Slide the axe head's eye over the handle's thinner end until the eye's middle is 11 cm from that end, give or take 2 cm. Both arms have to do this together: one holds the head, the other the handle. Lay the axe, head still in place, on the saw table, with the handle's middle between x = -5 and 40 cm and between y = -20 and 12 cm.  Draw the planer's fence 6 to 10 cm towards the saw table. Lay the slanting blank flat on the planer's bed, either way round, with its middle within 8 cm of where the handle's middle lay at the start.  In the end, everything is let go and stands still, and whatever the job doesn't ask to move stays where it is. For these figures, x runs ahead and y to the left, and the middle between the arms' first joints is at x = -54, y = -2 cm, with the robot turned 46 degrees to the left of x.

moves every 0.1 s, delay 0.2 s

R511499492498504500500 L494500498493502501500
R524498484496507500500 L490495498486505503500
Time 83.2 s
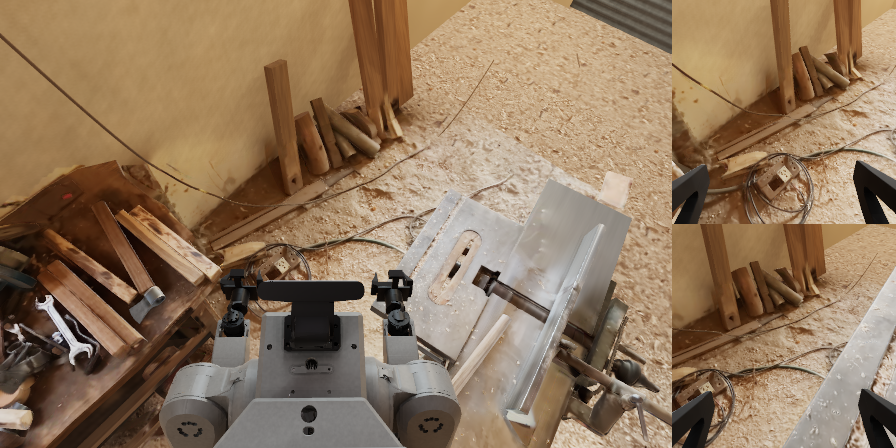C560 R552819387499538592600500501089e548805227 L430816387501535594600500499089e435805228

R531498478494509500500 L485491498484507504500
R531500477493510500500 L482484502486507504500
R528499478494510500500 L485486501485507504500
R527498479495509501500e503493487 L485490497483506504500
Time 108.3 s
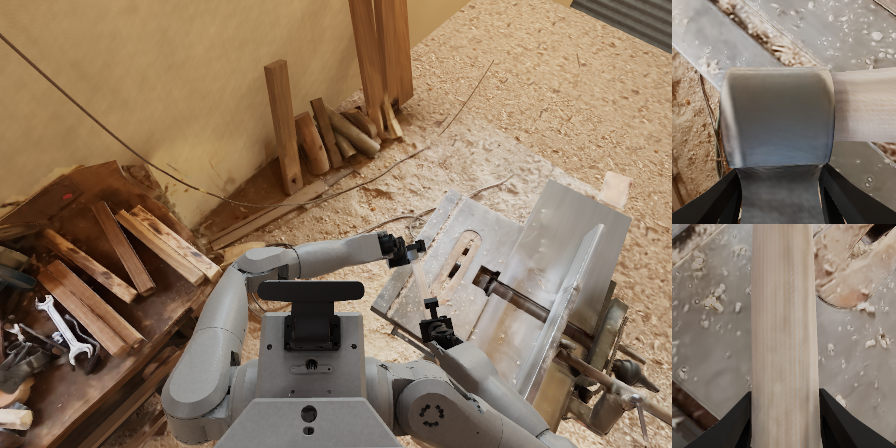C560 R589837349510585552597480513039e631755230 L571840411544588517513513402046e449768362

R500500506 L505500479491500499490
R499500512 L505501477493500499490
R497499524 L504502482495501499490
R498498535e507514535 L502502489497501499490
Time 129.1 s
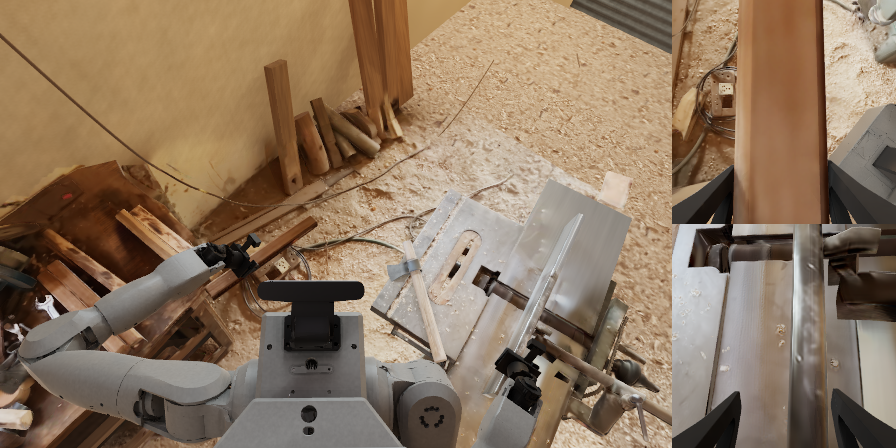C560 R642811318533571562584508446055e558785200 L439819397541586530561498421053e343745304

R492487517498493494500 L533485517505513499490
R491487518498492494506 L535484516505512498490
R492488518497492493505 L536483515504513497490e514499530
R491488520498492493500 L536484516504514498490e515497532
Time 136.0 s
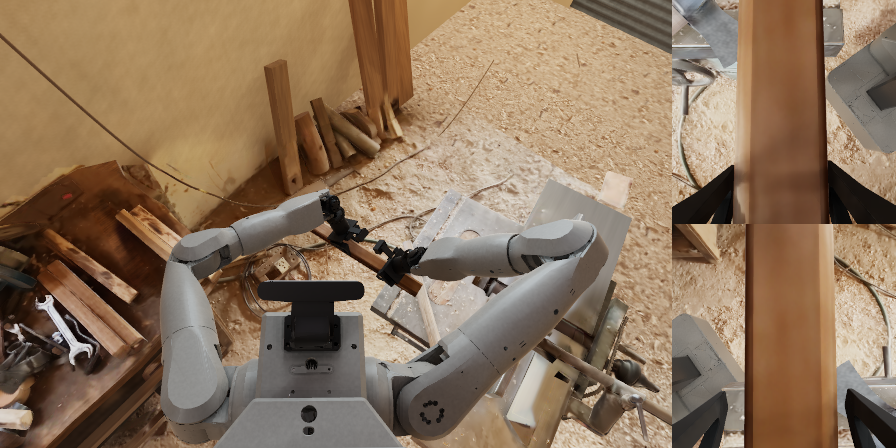C560 R546816391460587528558500581072e626684340 L522818409542585468441499419053e410753366

R501504499499500498460
R495496504501499500460
R498496503501500500460
R500497501500500500460
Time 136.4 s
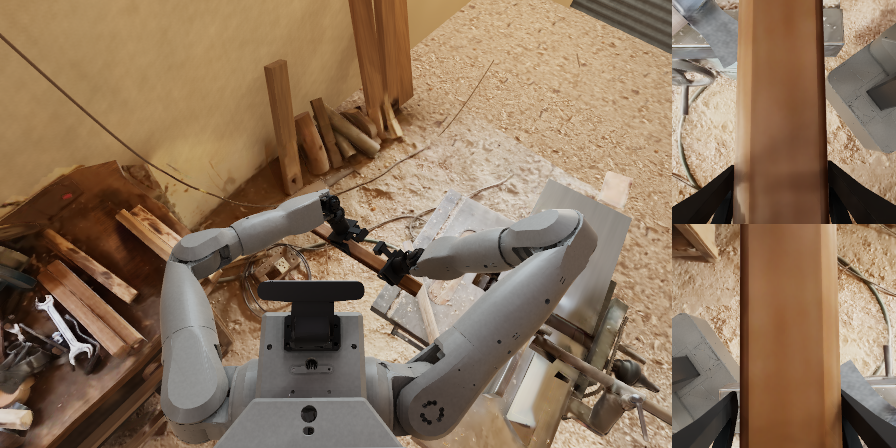C560 R547819390461588528559501581052e622682343 L522817408542585468441499419053e410753366

R500497501500500501460
R500498502500500500460
hold
hold
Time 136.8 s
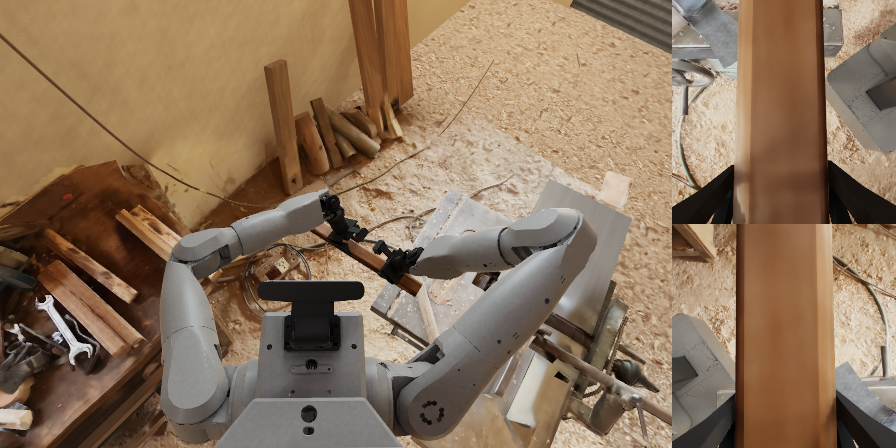C560 R547819390461588528559500581052e622681343 L522817409542585468441499419053e410753366

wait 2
L499501500500500500524
L499501500500500500524
L500501499500501500522
R497497502 L499503500501500501505
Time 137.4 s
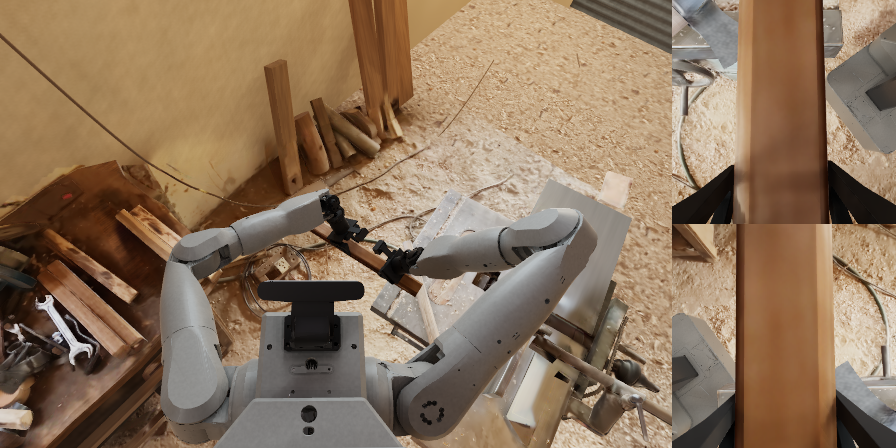C560 R548819390462589527559501580052e622681343 L522816408543584467441499420071e410753366

R496497503 L498504499
R497498503 L498503500
R499498502 L499502499
R498498501 L494488503
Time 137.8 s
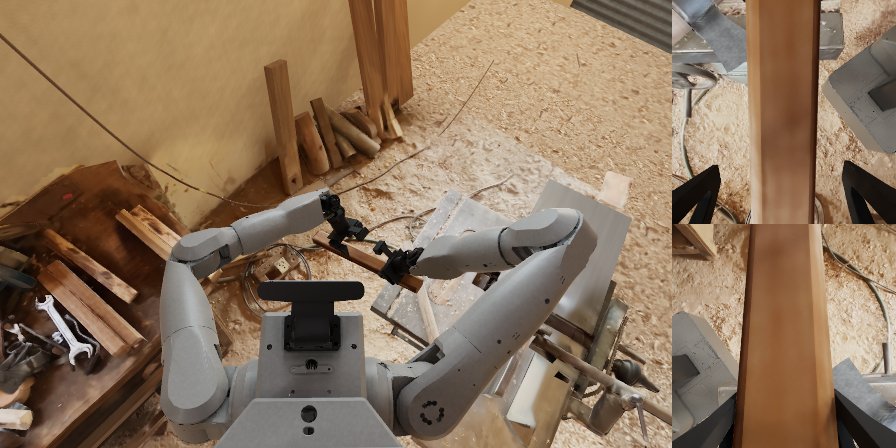C560 R548819390462589527559501580052e622681343 L523816409543584468440500420075e410753366

R500499501 L489475507
Re488490508 L487471510
Re485487510 L481468513500497499500
L475471510500495499500
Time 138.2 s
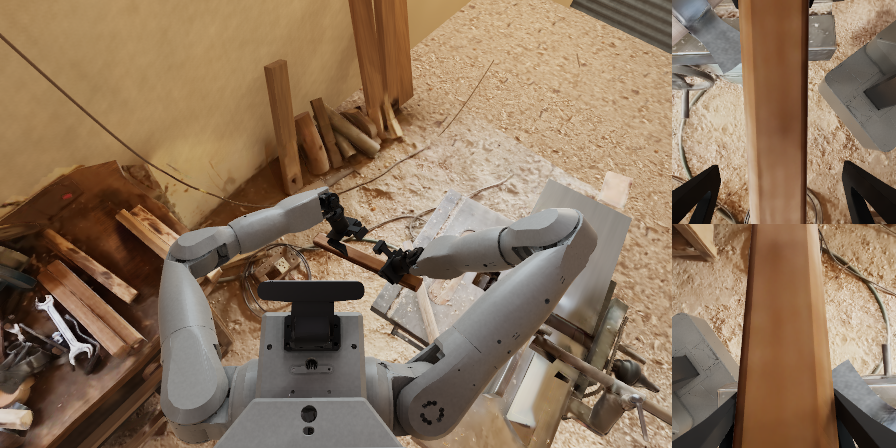C560 R547819390461588528560501580052e621681344 L521812409542584467439500420075e408751366

R497499501 L478482505499496499500
R509501492501507501490e499494498 L472491503499493499506
R520503483500514501490e507494490 L467494499498490497506
R519501483500514500490 L470494496498492497500e467507481
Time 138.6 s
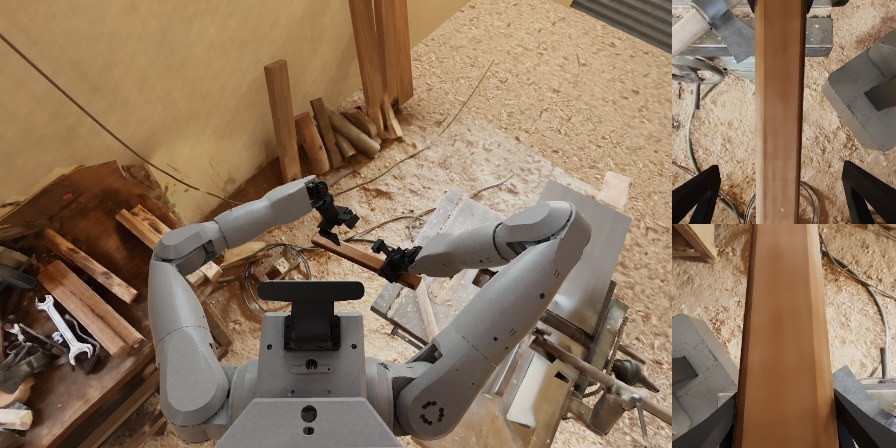C560 R546818391461588529560500580052e619678345 L513802413546584470444501417076e400747365

R516500483500513501490 L463499498498490497500
R515498485501514501490 L462503497498488497500
R516498486501513501490 L467502492497490497500
R518500485501514501490 L463503495498489498507
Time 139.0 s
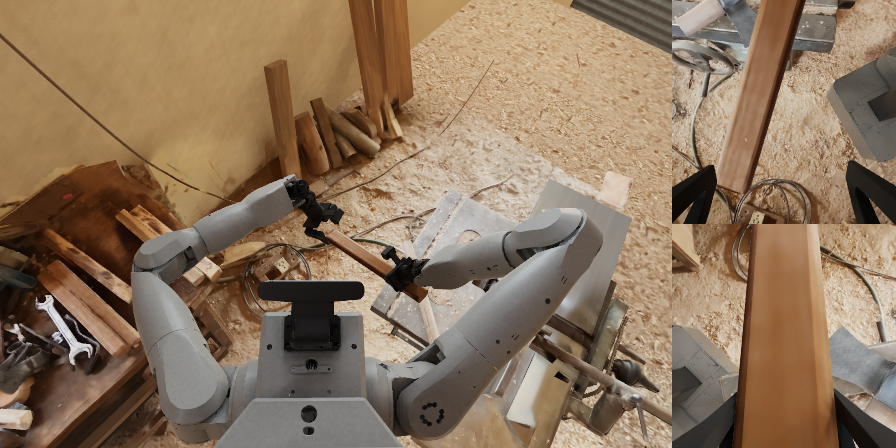C560 R554819384467588535573500568052e623678340 L502798413553581475455502411080e388748359

R518499484501515501490 L462499498498488497507
R516499485501514501490e512502484 L465498495498490497505
R517500484501513501490 L463501497498489497505
R517499484502514501490 L462501496498488496500
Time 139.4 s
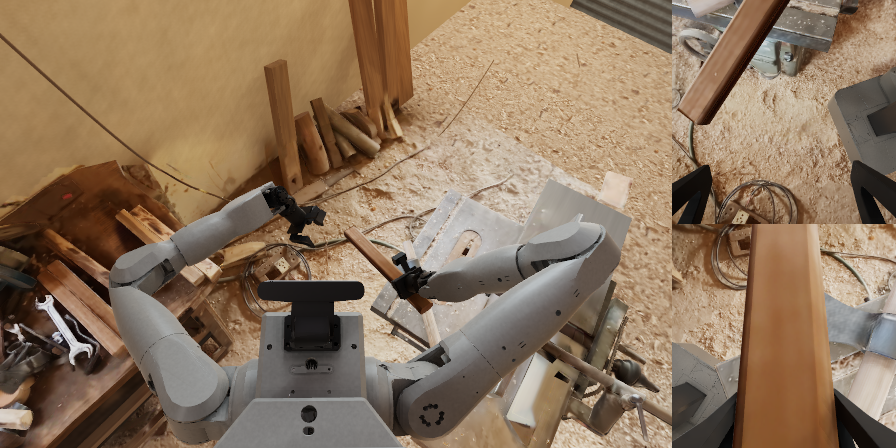C560 R561819378474587542585500552052e630680333 L490798411560578481468501405086e375749350

R516498486501513500490 L466500494497490497500
R519500481501515501490 L477503497498494499500e485504482
R522500477501518501490e524515462 L492502499e496505492
R524500472501519501490e527519454 L502501497
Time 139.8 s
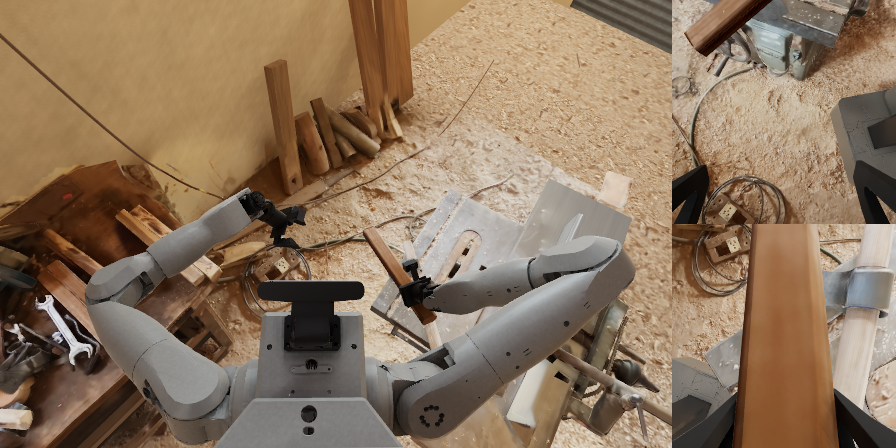C560 R568819372482586547593500536052e636683325 L476797410565575488482500402089e365749340

R525501468501520501490e526520451 L503502496
R516500477501514501490 L501502498
R511498480501511501490 L501502499
R517499476501511499490
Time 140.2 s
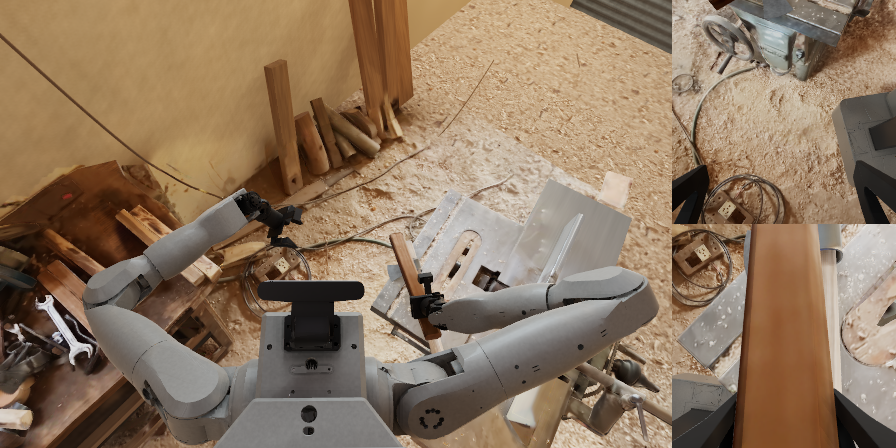C560 R576820361494586550599500512052e644688311 L475797410566574489483501401089e364749338

R519499478501511498490e508503476
R519502475500511498490e507503477
R517502471500512500490
R517503468500511499490
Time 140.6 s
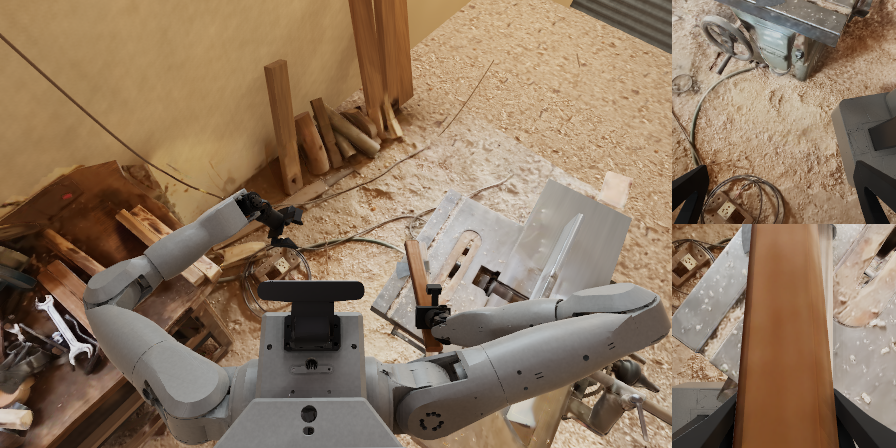C560 R581820353500585552600501499052e647689303 L476797410566574489483500401089e364750338

R519503466498510498490
R522505461497511498490
R522505459497511498490
R522506457496511497490
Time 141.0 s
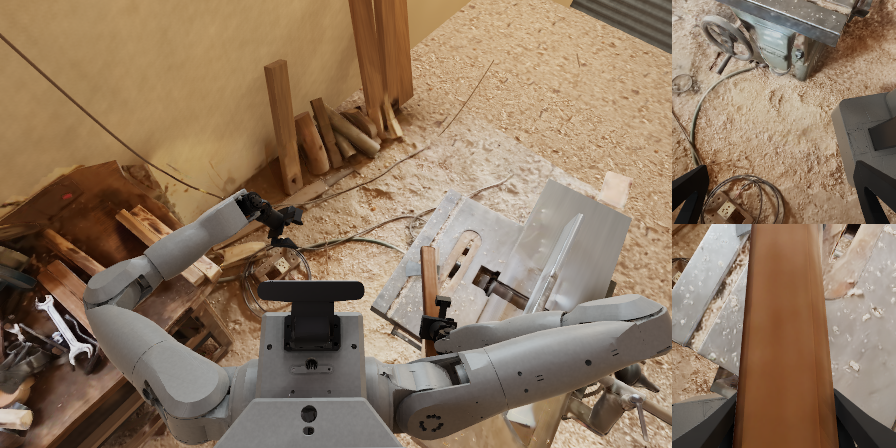C560 R585820344505583555599504485052e648690298 L476797410566574489483500401089e364750338

R521506456496511498490
R519506457497510499490
R519505457497510499490
R518504459497510499490e502499487
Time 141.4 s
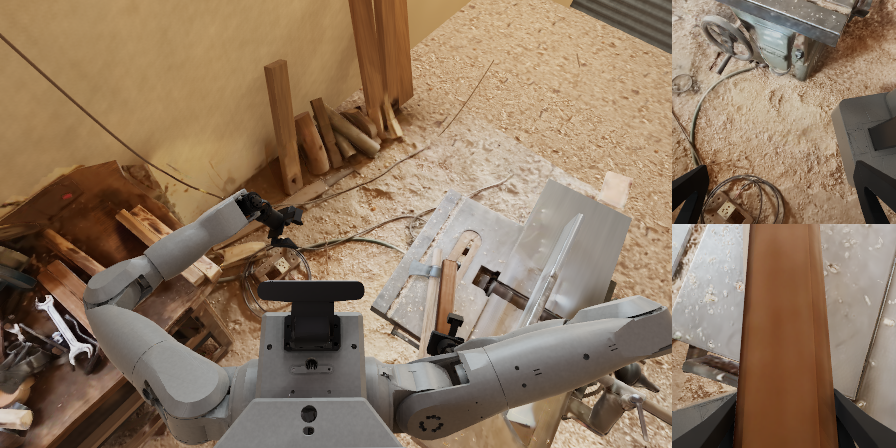C560 R593822328515584552595502468052e648688295 L476797410566574489483500401089e364750338

R516502463499510499490e503500484
R516500469501510499490
R515501469501510499490
R516503466499509499490e502500485
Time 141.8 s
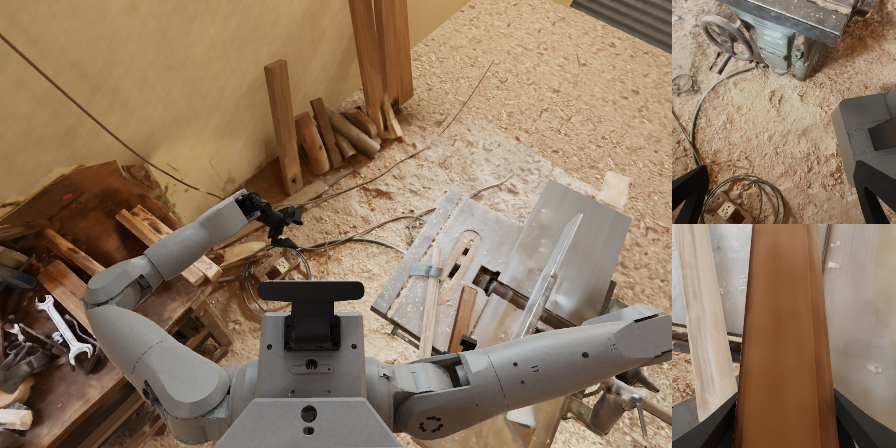C560 R599824313523586547590500456052e649688291 L476797410566574489483500401089e364750338

R518510466499509499490e504507479
R519516470500508499490
R515525480500506500490
R512529486499503500490
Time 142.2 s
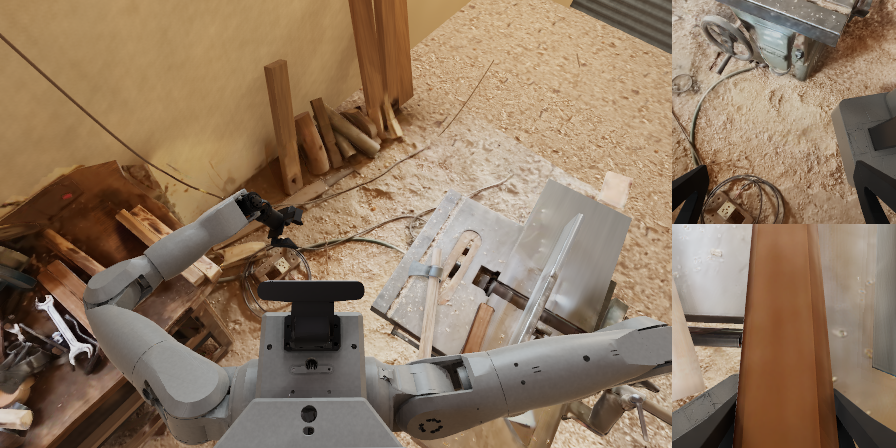C560 R605827301529585544583500444052e650692285 L476797410566574489483500401089e364750338

R509522485497502500490e503517483
R509520484496502499490e502514484
R507519485496502499490
R508519488496502499490
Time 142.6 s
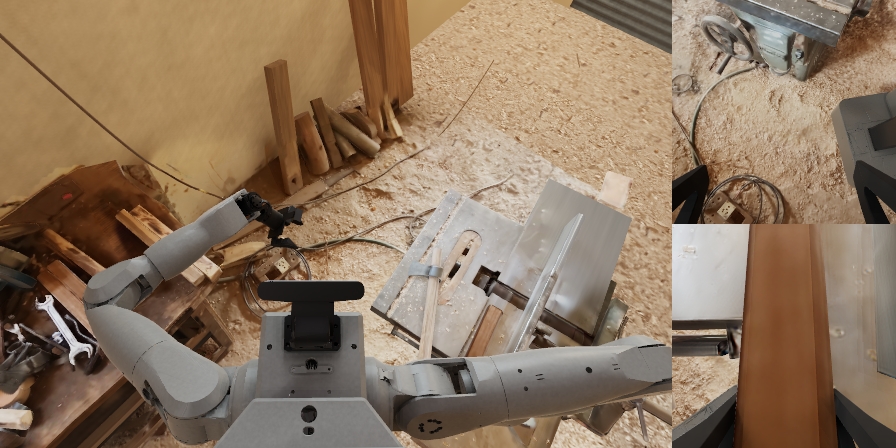C560 R607835300529584546582503442052e652700279 L476797410566574489483500401089e364750338

R508514486496501499490
R507512485495501499490
R507511485495501499490
R506510485495501499490
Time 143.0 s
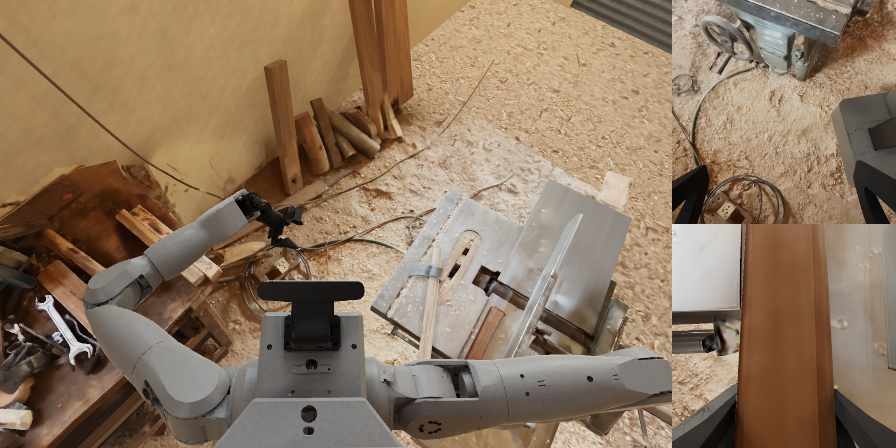C560 R608841300529584546581504442052e652705275 L476797410566574489483500401089e364750338

R506508485496501499490
R506508486496501499490
R505508486496501499490
R504509486496501499490
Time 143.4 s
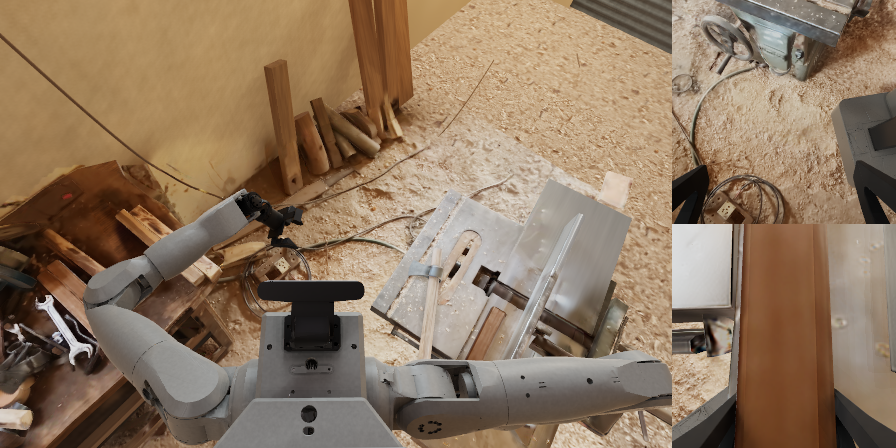C560 R609844300530584546581503442052e652707275 L476797410566574489483500401089e364750338

R505508486496501499490
R505505486495500499490
R506502486495500499490
R506501486496501499490
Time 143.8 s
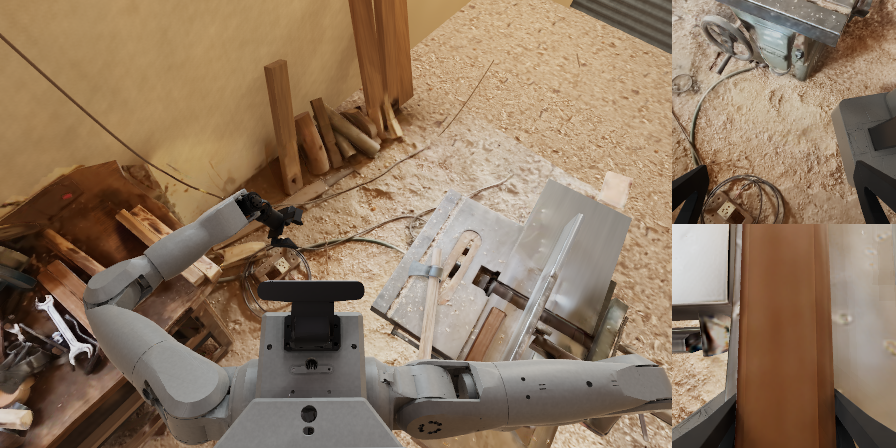C560 R608846300529584546581503441052e652710273 L476797410566574489483500401089e364750338

R505501486496501499490e500496496
R504501486496501499490
R504500492497501499490
R502499497
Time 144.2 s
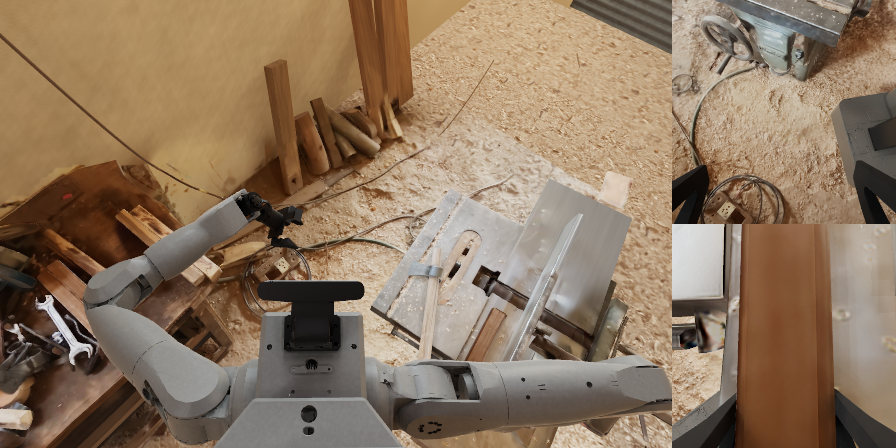C560 R609847298530585544581502441052e652710273 L476797410566574489483500401089e364750338

R501499496
R501500497
hold
hold
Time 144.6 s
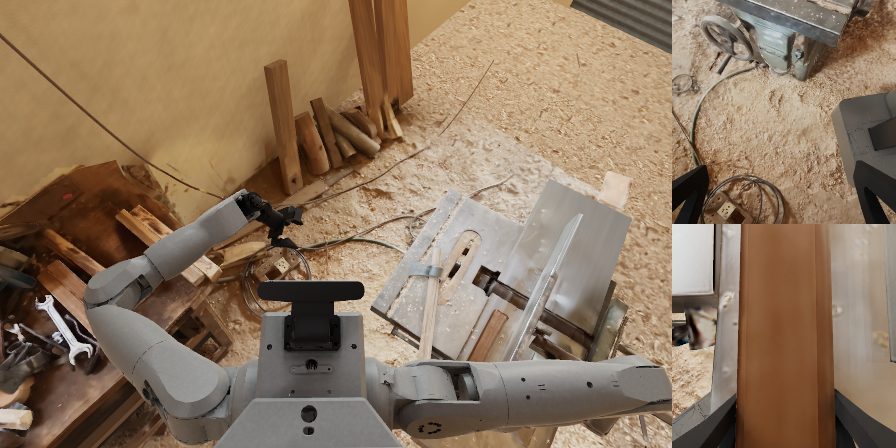C560 R609847297530585543581501441052e652710273 L476797410566574489483500401089e364750338

R500500499500500500519
R500500499500500500519
R500500500500500500518
R500500502
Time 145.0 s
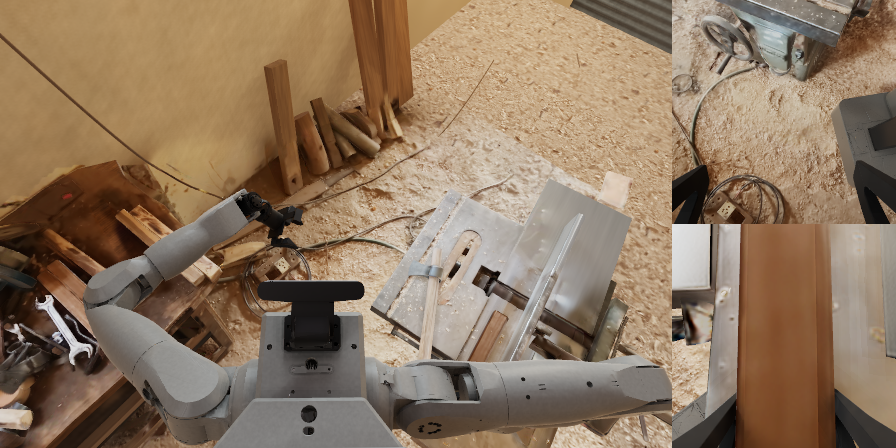C560 R609847296530586542581501441059e652710273 L476797410566574489483500401089e364750338

R501500502
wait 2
R499482502
R498464503
R499453506
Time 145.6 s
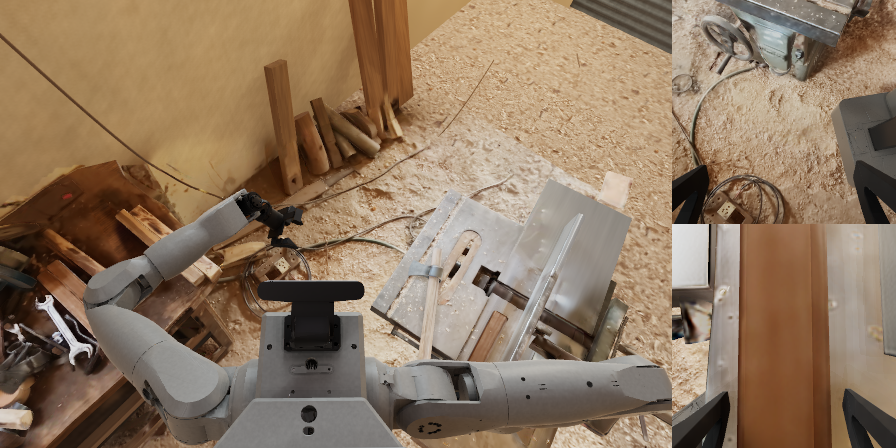C560 R609846296530586542580500441070e652708274 L476797410566574489483500401089e364750338

R501453507501499499500
R497456512503498498506
R494458515504497497506e493463501
R491460520505497496511e494470494
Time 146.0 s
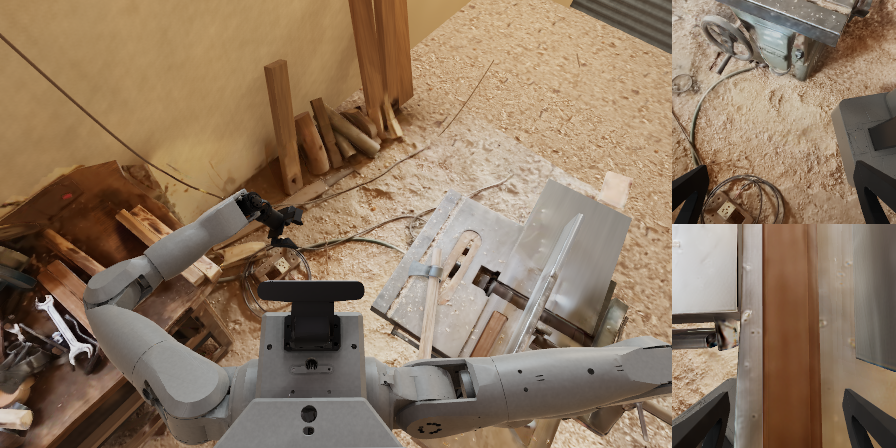C560 R608828299531585543581501441071e651692279 L476797410566574489483500401089e364750338

R489459525506497496509e494472492
R485456532508496496513
R488458530508495496509
R493477515504498498505
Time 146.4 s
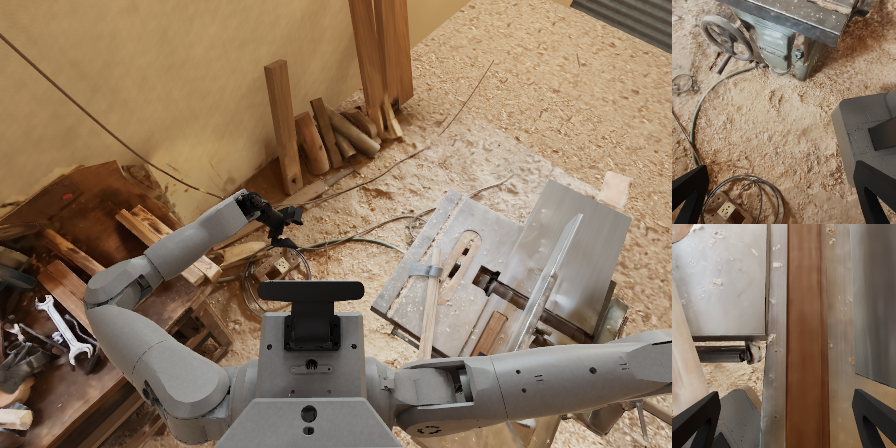C560 R604812307534579551583501444085e649681279 L476797410566574489483500401089e364750338

R498492504e499495492
Re501501491
R499500502
R498500504
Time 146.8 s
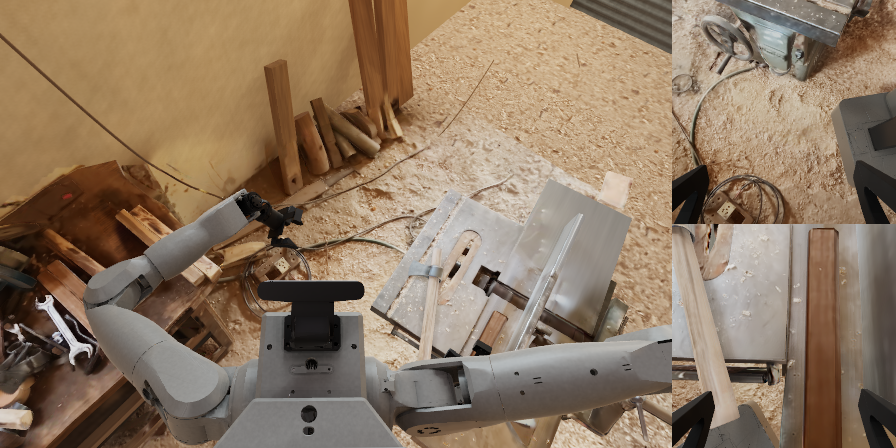C560 R603806310535577553584500445089e647676278 L476797410566574489483500401089e364750338

hold
hold
hold
hold
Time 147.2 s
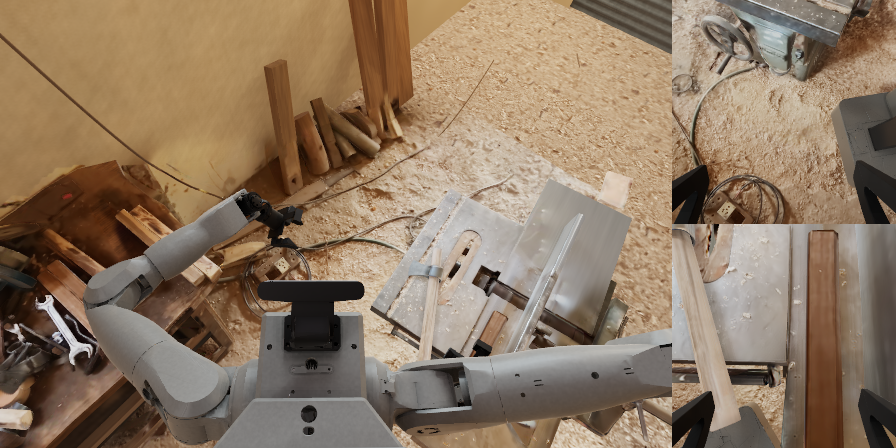C560 R603806311535577554584501445089e647676277 L476797410566574489483500401089e364750338

hold
hold
hold
hold
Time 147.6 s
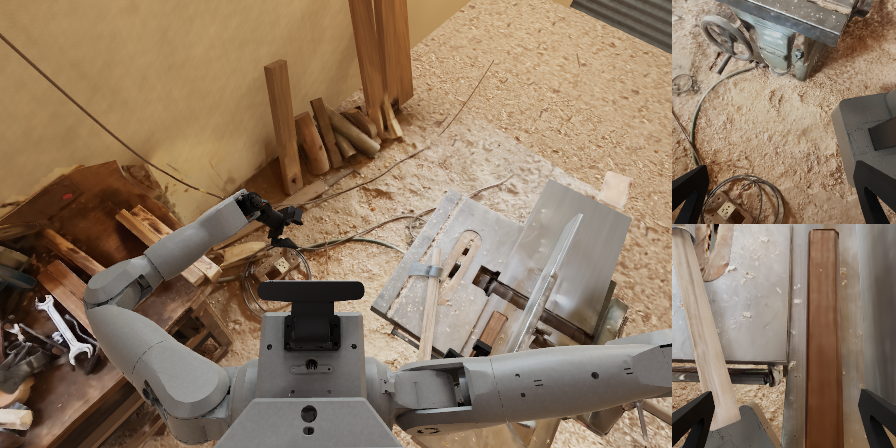C560 R603806311535577554584501446089e647676277 L476797410566574489483500401089e364750338

hold
hold
hold
hold
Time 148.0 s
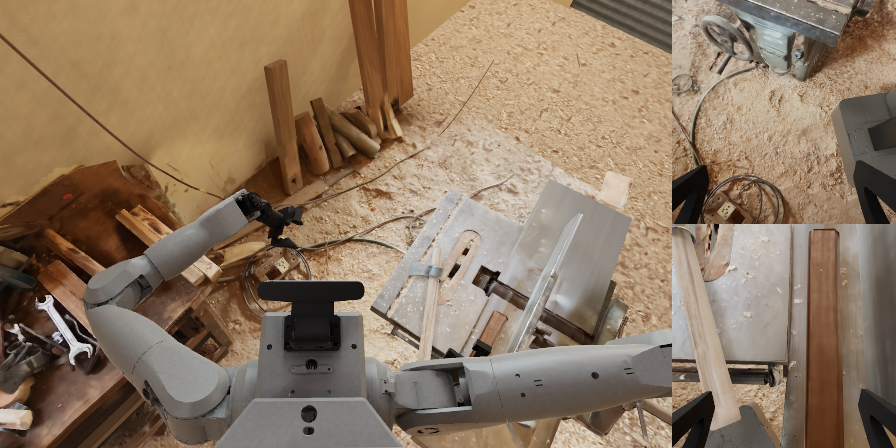C560 R603806311534577554584501446089e647676277 L476797410566574489483500401089e364750338

hold
hold
hold
hold
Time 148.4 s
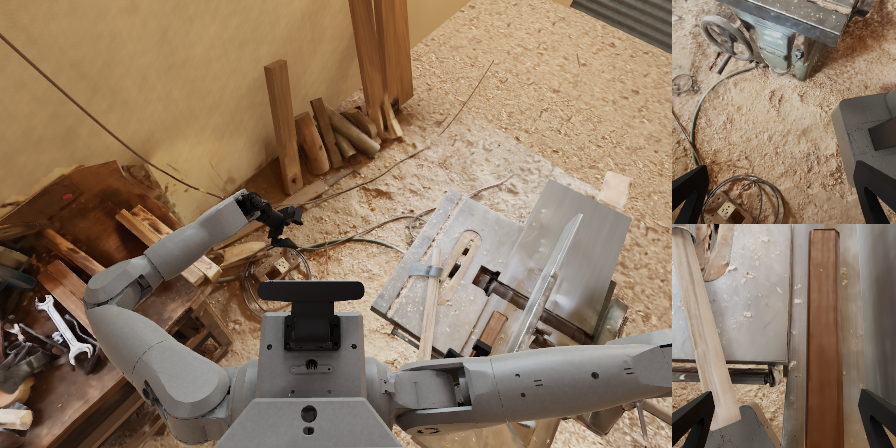C560 R603806311534577554584501446089e647676277 L476797410566574489483500401089e364750338

done
